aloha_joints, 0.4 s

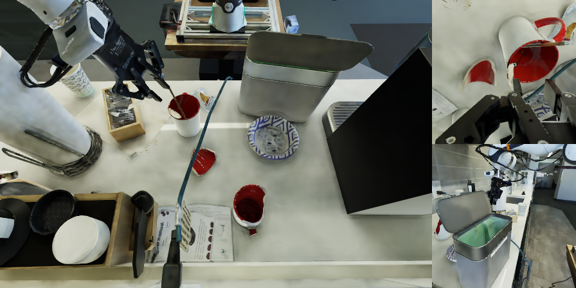R joints -8 35 -19 -74 33 93 -95, 661 -149 193, -4 42 -90, -89 40 22, 33. Camera 982 5 557, -46 -3 -89, -6 100 0
[-0.136, 0.608, -0.334, -1.285, 0.573, 1.622, -1.659, 0.38]

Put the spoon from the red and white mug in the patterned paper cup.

[-0.179, 0.707, -0.304, -1.141, 0.596, 1.569, -1.701, 0.39]
